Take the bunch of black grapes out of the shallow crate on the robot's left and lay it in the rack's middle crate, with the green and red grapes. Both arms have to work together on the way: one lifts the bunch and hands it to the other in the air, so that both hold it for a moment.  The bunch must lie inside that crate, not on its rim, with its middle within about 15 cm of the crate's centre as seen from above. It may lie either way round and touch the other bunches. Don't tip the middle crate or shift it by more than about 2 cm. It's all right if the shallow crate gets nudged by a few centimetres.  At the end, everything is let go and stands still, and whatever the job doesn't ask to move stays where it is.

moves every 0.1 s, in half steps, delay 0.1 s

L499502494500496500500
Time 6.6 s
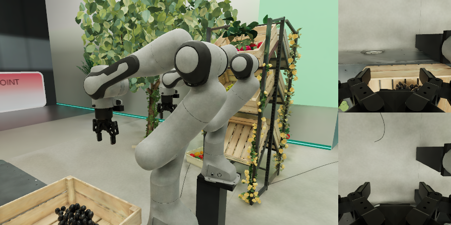C512 R494587576502600497583497444085e591500512 L427588471503600497583496444085e523500407

L497504488500490500500
L493510470500478500500
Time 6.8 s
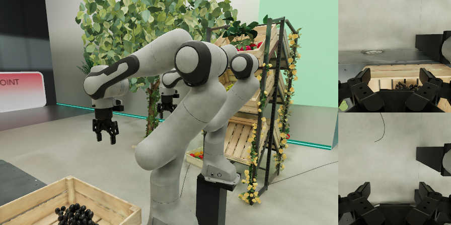C512 R494587576502600497583497444085e591500512 L426589470503600497585496447085e523500408

L489514457501470502500
L482522438501458502500
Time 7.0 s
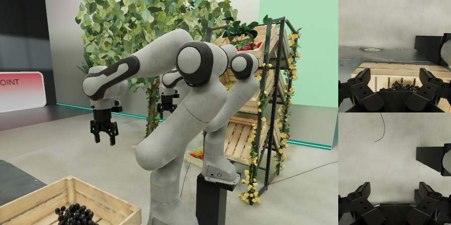C512 R494587576502600497583497444085e591500512 L425590466503600497590496457085e525501408

L480524428499448503500
L478528420499444503500
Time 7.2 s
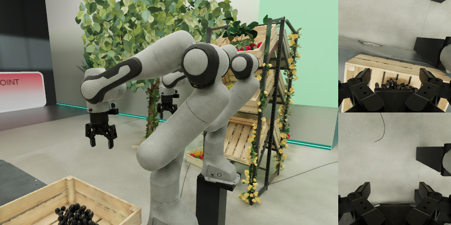C512 R494587576502600497583497444085e591500512 L423592458503600498597496476085e527501410

L479526422499442503500
L480526419501442502500
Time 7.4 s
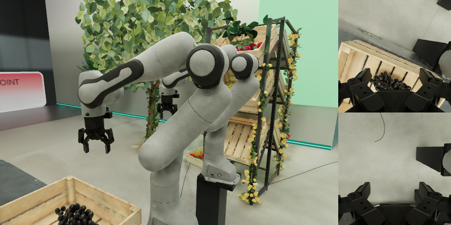C512 R494587576502600497583497444085e591500512 L421595450503600499600497498085e529502413

L478526420499442503500
L475528417499440503500
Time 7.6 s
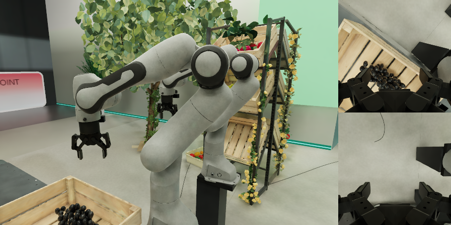C512 R494587576502600497583497444085e591500512 L419597441502600500598498520085e530502416

L474532415499438503500
L474532415501440502500
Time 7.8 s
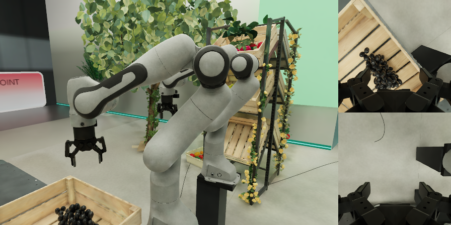C512 R494587576502600497583497444085e591500512 L416601430501600500588499547085e529500420

L476532421499444503500
L481538436499454503500
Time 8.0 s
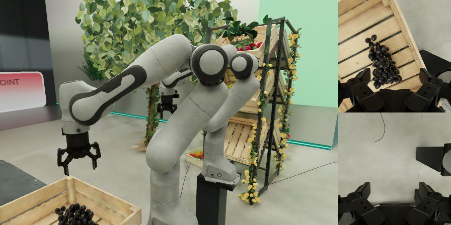C512 R494587576502600497583497444085e591500512 L414603424501600500580499560085e526499423

L482546447498462501500
L488548466500474500500
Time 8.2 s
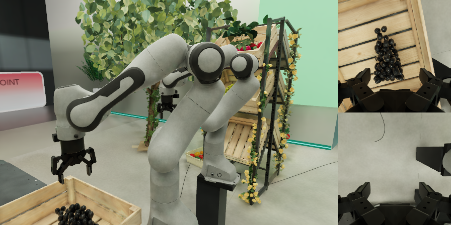C512 R494587576502600497583497444085e591500512 L413608418500600500570500571085e522498425

L491544476500484500500
L497530493500494500500
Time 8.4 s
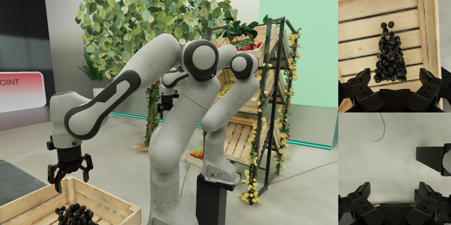C512 R494587576502600497583497444085e591500512 L412612416500600500566500575085e518496425

L498522496
L497508499
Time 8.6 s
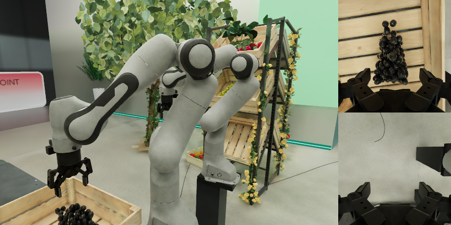C512 R494587576502600497583497444085e591500512 L412614416500600500565500576085e516496425

hold
hold
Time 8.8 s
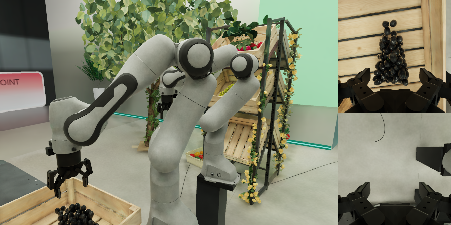C512 R494587576502600497583497444085e591500512 L411615416500600500565500576085e516495425

hold
L500508500
L498514501
L496534502
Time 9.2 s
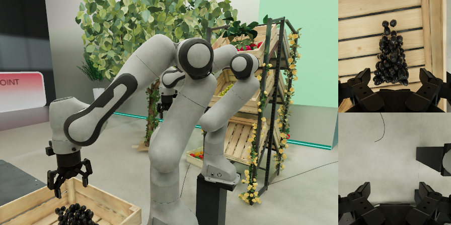C512 R494587576502600497583497444085e591500512 L412616416500600500565500576085e514495425

L496550502
L497566503
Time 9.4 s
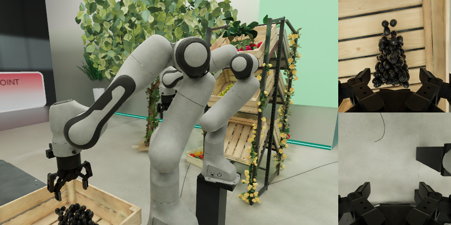C512 R494587576502600497583497444085e591500512 L411620416501600500565500576085e510494425

L496572502
L496564502
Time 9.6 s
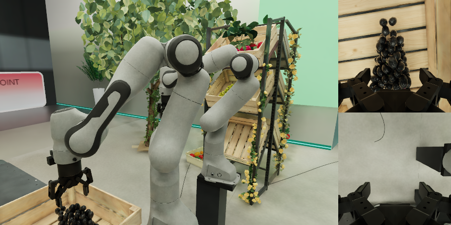C512 R494587576502600497583497444085e591500512 L411628416501600500566500575085e503493424

L496556502
L496538502
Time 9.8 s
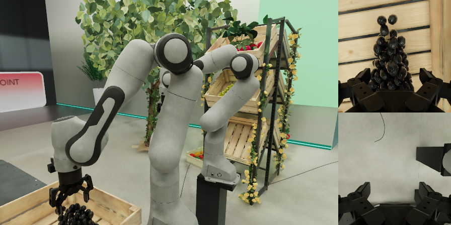C512 R494587576502600497583497444085e591500512 L411634416501600500566500575085e496492424

L498530501
L500518500
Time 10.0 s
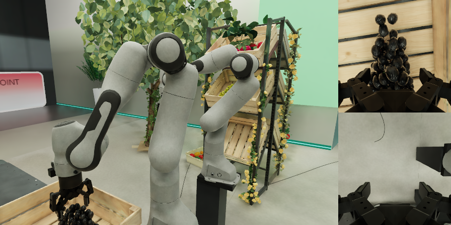C512 R494587576502600497583497444085e591500512 L411637416501600500565500576085e492492424

L501510502
L499504503501500502460
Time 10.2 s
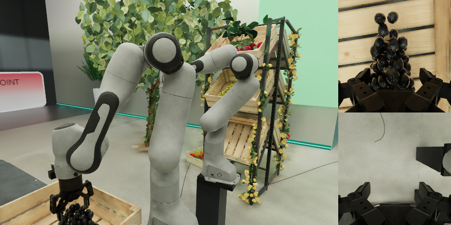C512 R494587576502600497583497444085e591500512 L411638416500600500565500576083e491492424

L498502501501500502460
L500502500501500502460
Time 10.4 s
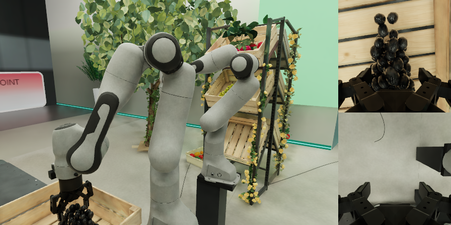C512 R494587576502600497583497444085e591500512 L411638416500600500566500576072e491492424

L500502500500500500460
L500502500500500500460
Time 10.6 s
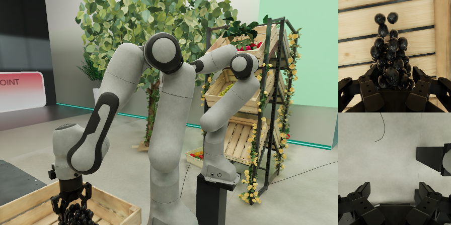C512 R494587576502600497583497444085e591500512 L411638416500600500566500576052e491492424

L501502502500500500460
L500500500500498500460
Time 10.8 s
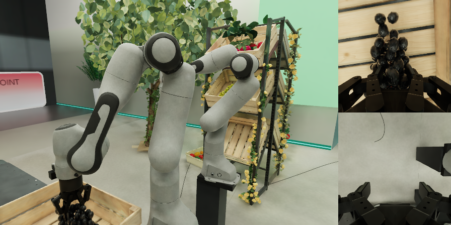C512 R494587576502600497583497444085e591500512 L411638416500600500566500575036e491492424

L500500500500498500464
L500500500500500500465
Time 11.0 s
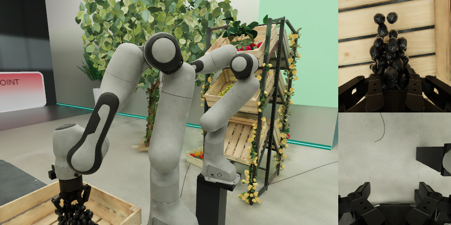C512 R494587576502600497583497444085e591500512 L411638416500600500565500576034e491492424

L500502500500500500466
L500502500500500500466
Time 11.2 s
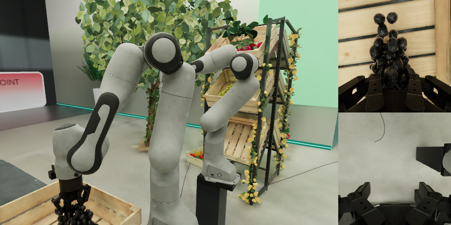C512 R494587576502600497583497444085e591500512 L411638416500600500565500576034e491492424

L500492500
L500484500
R499498498501496502500 L500456500
R496494495503494501500 L500434500
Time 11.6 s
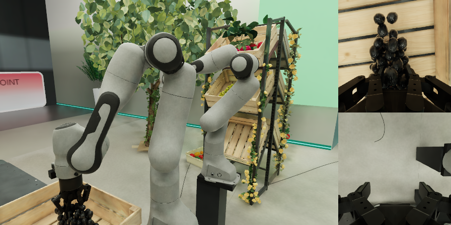C512 R494587576501600498584498445085e591500512 L410633416499600500565500576034e497493424

R490488489506486504500 L502408499
R489482485509478505500 L503400497
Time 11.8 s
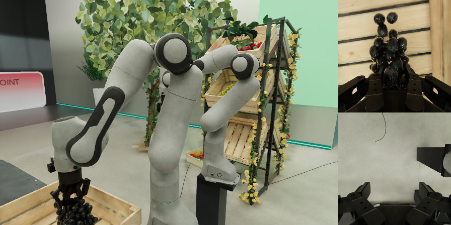C512 R493586575501600499586499449085e592501512 L410627416499600500565500576034e504493424

R484474479512468508500 L503392501499502498490
R479468474514462507500 L503388505499506498490
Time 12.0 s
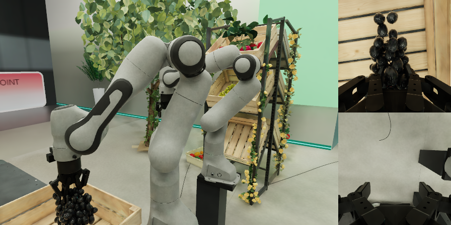C512 R491583573498600503591503459085e595502511 L410616416499600500566500576033e514495425

R475466470515460508500 L508398527501516497490
R476468472515460508500 L513410542504526498490
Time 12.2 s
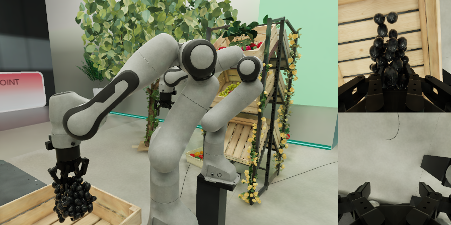C512 R488580570494600508596508473085e599504511 L411605418500600500570500572033e521497424

R477466475516458510500 L519428569505538497490
R476466472516456510500 L520436581505548497490
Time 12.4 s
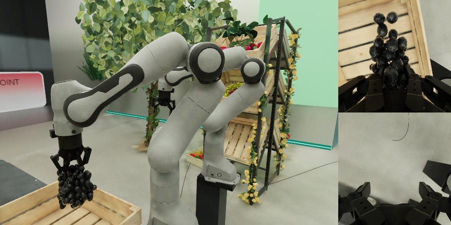C512 R486576567489599512599512489085e603506512 L412598425500600502579498561033e527499422

R475466470516458510500 L524444595505554497490
R478468471515460508500 L524448599505556497490
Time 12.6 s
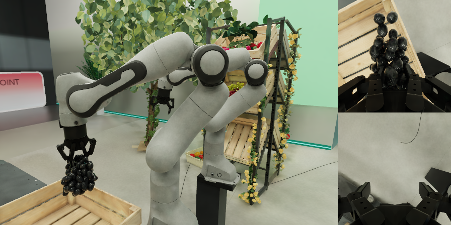C512 R483572564483597515598516505085e607508513 L414592435502600504590497544033e529501419

R477466473518458509500 L526448598507556497490
R476464472516456510500 L524448599507556497490
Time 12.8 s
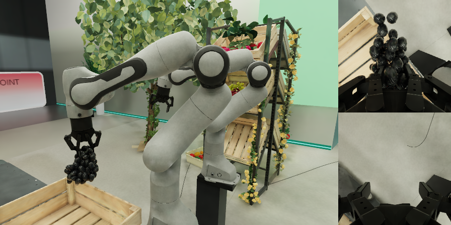C512 R480568561477596518596519521085e610510514 L417588445504600505597495524033e530502416

R475464470516458510500 L522448591505554497490
R478468473515460508500 L521452587505552497490
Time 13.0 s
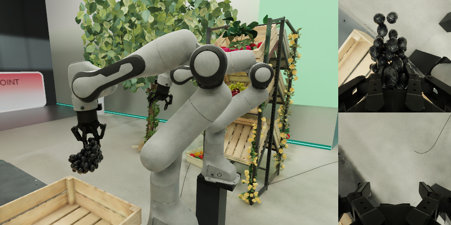C512 R478564558471594519590521537085e613512517 L420583456505600507600494503033e528501413

R474466472515458508500 L521452592505554497490
R476464472516456510500 L521450596507556497490
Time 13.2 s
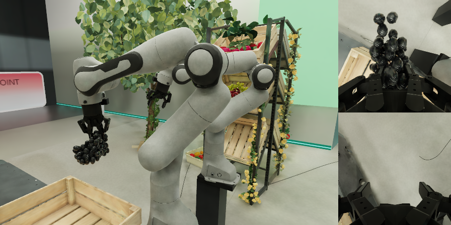C512 R475561555465592520583521552085e615513519 L422578465508599508598494482033e525500411

R473462471516456510500 L524448599505558497490
R475462470516456510500 L522448595505558496490
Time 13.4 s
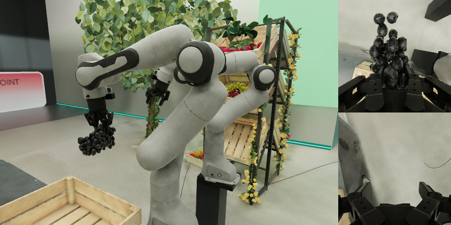C512 R472557551458589519572520566085e617514523 L424574476510599508592494461033e521499410

R475466470515458508500 L521446596505558496490
R474464472515460508500 L521446596506556495490
